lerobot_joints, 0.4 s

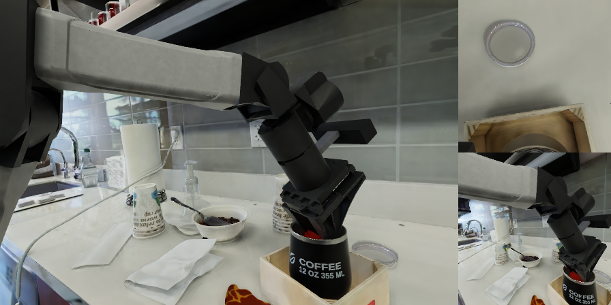R joints -22 113 105 -48 0 0, 441 -177 98, 52 -21 -83, -38 -92 0, 32. Camera 118 -324 272, 69 72 -9, 72 -69 -7
{"j1.pos": -21.9, "j2.pos": 113.2, "j3.pos": 105.0, "j4.pos": -47.8, "j5.pos": 0.3, "j6.pos": 0.4, "grip.pos": 43}

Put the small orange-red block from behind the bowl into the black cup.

{"j1.pos": -21.7, "j2.pos": 111.8, "j3.pos": 104.6, "j4.pos": -47.5, "j5.pos": 0.4, "j6.pos": 0.6, "grip.pos": 35}
